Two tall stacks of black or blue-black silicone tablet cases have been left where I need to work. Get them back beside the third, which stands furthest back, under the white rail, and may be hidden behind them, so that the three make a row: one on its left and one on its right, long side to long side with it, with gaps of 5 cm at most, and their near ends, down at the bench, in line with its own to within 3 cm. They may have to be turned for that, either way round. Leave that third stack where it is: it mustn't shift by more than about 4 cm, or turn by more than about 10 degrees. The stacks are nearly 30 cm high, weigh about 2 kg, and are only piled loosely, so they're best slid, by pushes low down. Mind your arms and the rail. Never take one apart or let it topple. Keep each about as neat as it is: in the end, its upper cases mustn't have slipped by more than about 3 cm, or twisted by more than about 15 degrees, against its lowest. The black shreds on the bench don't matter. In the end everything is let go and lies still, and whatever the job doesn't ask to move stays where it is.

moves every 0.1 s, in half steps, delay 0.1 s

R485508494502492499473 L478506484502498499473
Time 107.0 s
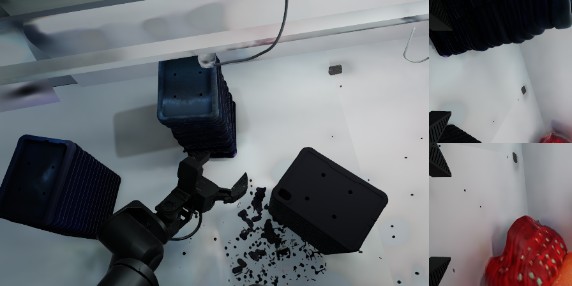C566 R628700292516556581598498482108e570696183 L487705323547557568583497445108e412692215

R469516490504486501473 L454512471504494499473
R464526481503484501476 L440522455503492501477
R462526481503482501488 L441522451501492502489e433398411
R464526481504482501500e492490439 L440524449500492500500e433386423
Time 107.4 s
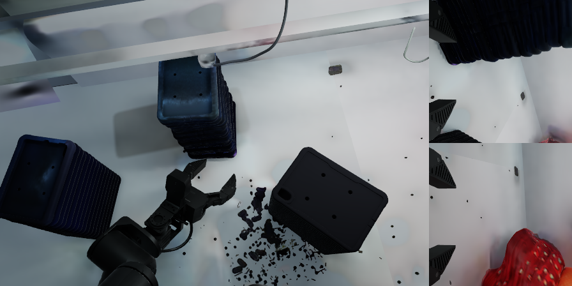C566 R621702290507553584600498492082e567696177 L478706318545553572586497448082e405682202

R478522486501490502500e503488453 L457522468
R483524481498492501500 L458524464499496503500
R469522485504486499500 L451514462504494501500e472406455
R462530481504482501500 L440528449500492500500e470390455
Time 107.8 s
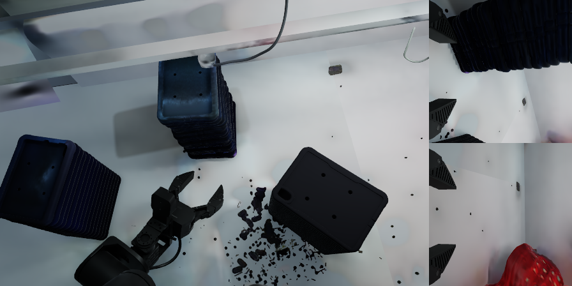C566 R615705288499551586600498502081e566694168 L469708311542551575588498452081e398665190

R476524485501488502500e509484459 L462526462
R478520486501490502500e517480458 L462522462498494501500
R471522483502484499500 L454514459504492499500e485424482
R463530479501482502500 L442526448500492500500e480416490
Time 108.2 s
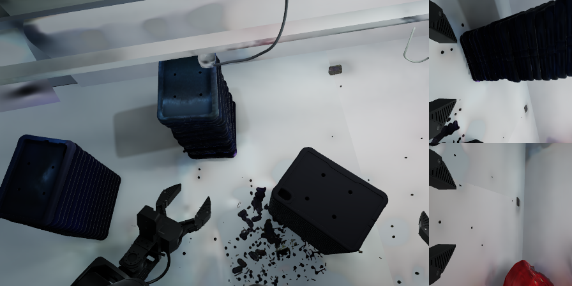C566 R609709286489548587599499513081e566692161 L460710304539549578590499456081e395650183

R478522486501490502500 L464522462
R477520489501490502500 L462520464499494503500
R466522486503484503500e514480468 L453514461504492499500e491452499
R460526482503482503500e517476464 L443524450502492499500e484448508
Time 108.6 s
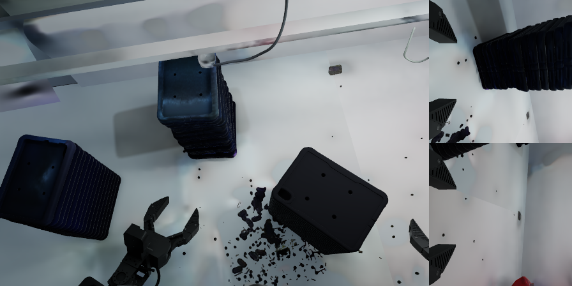C566 R604712284482547587598499521081e565690157 L453713298536548580591500459081e393639181

R478524484500488500500 L464520464
R473522488501488502500 L461518467500494500500
R466522486503484501500 L451514462504492499500e493476504
R460526482503482503500 L439524451501492502500e489474510
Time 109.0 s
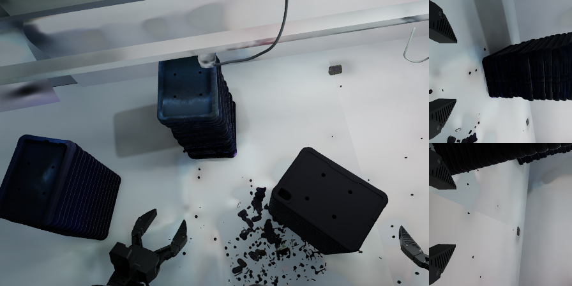C566 R597716281471544585594499533081e567687152 L443715290532545583593500464081e392632181

R475520488501488502500 L463518466
R475520489501488502500e515488488 L462516471500496500500
R466520486503484503500e515488488 L450514466504492499500e494496506
R460528482501482504500 L436524456502490499500e491498510
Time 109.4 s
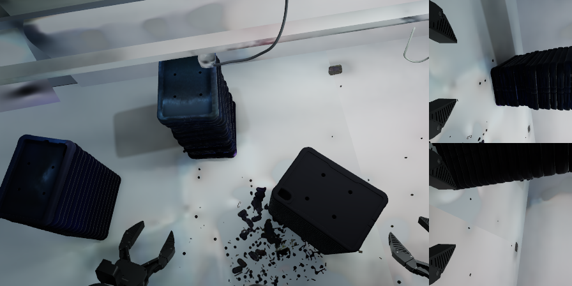C566 R590719279462541583590499543081e568686150 L433718283529544585595500468081e391628182

R475520488501490502500 L462518471
R475518489501490502500 L459516474500496500500
R466520486503484501500 L446512472504494499500
R461526484503480503500 L433522464504492501500e494514506
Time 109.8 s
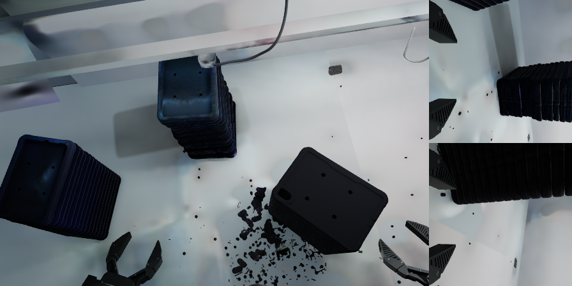C566 R584722277453539579586500551081e569685150 L424721277525542587596500472081e390629183

R478516491501488502500 L459514478e484510516
R478514493501490502500 L460516482500498500500
R466516488505484502500 L445514481504496499500
R459524486503482503500 L432520475504494499500
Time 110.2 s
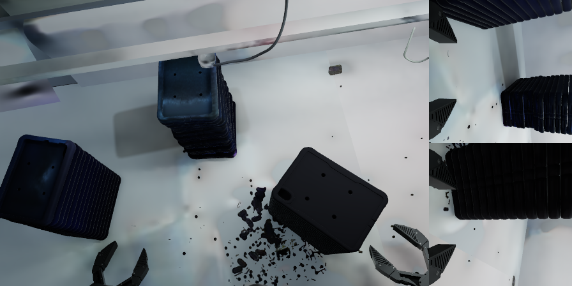C566 R577726274444537574580500560081e570685150 L413723272522540589597500476081e389631184

R477516493501490502500 L458514483
R477514493503488501500 L458514489501496502500
R466518488503484503500 L442514490504496499500
R461524486503482503500 L428518489504494499500
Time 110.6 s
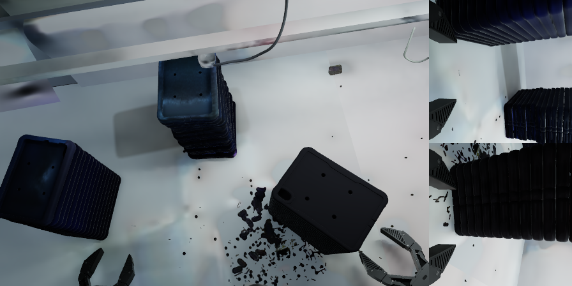C566 R571729272436534569573500568081e571686152 L402726269519538591598500479081e389635185

R476514491503488501500 L459514491
R484510495501492502500 L459512497503498501500
R484510495501490502500 L441512501504498501500
R479512495501490504500 L429516503504496501500
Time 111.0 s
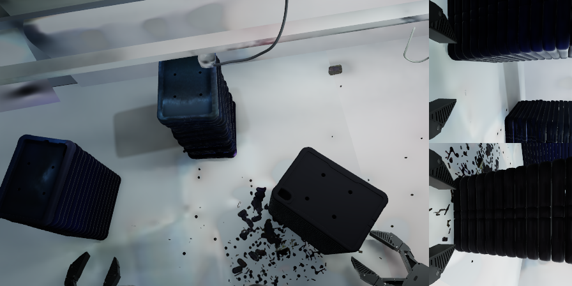C566 R566732270430532564567500574081e572687154 L391728268516535592598500483081e388640187

R489506498501494502500 L460512501
R496502499 L461512505
L451510511502498499500
L450510513
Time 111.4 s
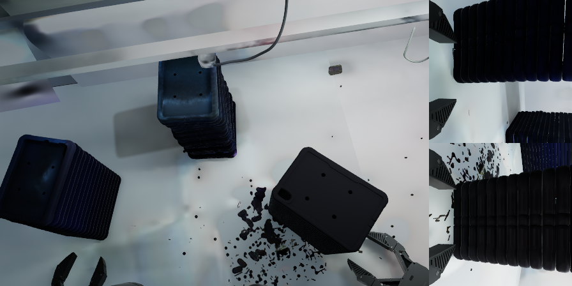C566 R564733269427531561564500576081e572687155 L380731268515534593599500485081e387645189

L461508509504500501500
L471506508e507524502
L475506508
L475504508
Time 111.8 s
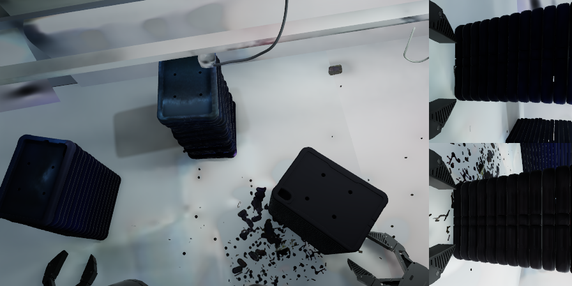C566 R564733269427531561564500577081e572687155 L373732270515532594599500485081e387649191

L481502507
L486502507502498499500
L486504507
L486504507
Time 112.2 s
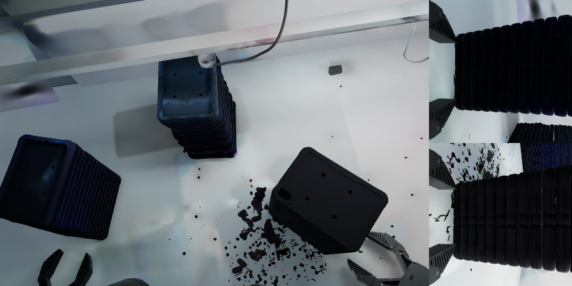C566 R564733269427531561564500577081e572687155 L369733271514531594599500486081e387651192

L485502505
L489502504
L495500504
hold
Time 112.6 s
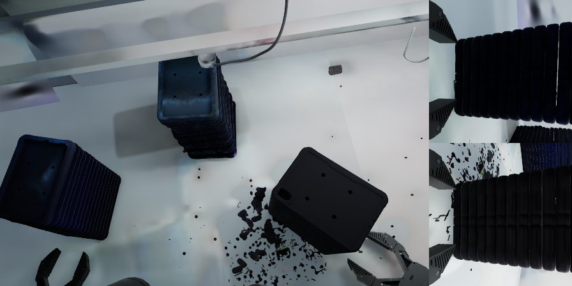C566 R564733269427531561564500577081e572688156 L367733272513531594599500486081e387653193

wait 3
R486512513
R471522525
R467516526
R474506524
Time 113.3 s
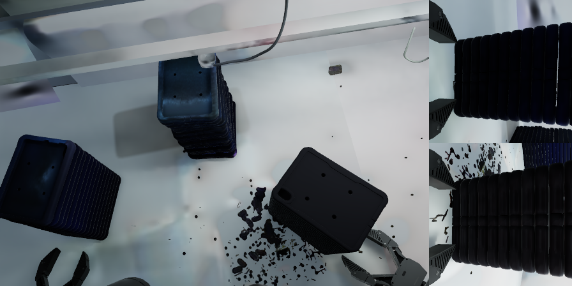C566 R561735271427532561564500577081e572689157 L367733272513531594599500486081e387653193

R484498516503500501500
R487492511505500502500
R491490510504500505500
R491490510504500505500
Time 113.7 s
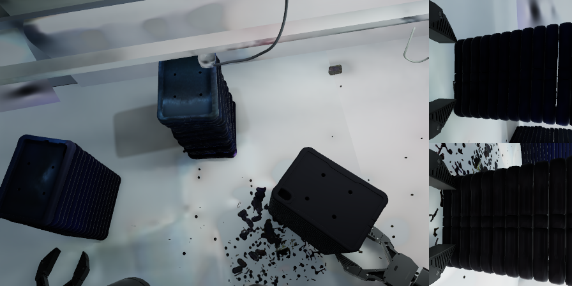C566 R557735275427530561564500577081e570690159 L367733272513531594599500486081e387653193

R489488510504500505500
R486484513506502504500
R484480514506500506500
R482478515506500506500e505500502
